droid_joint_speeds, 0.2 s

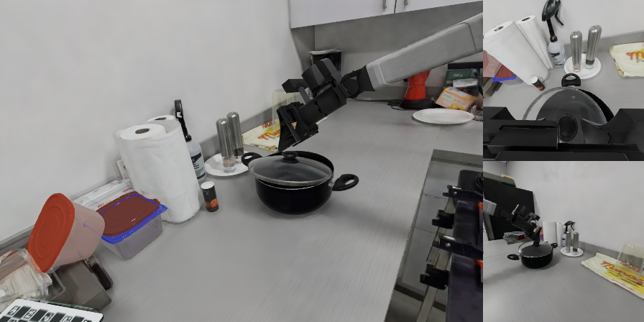R joints -2 126 103 -12 -8 7, 595 14 184, 81 12 -58, 2 -98 -19, 74. Camera 249 592 483, 61 -65 -44, -77 -63 -13

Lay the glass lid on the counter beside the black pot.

[0.00, 0.00, -0.06, 0.10, 0.00, 0.01, 0.00]
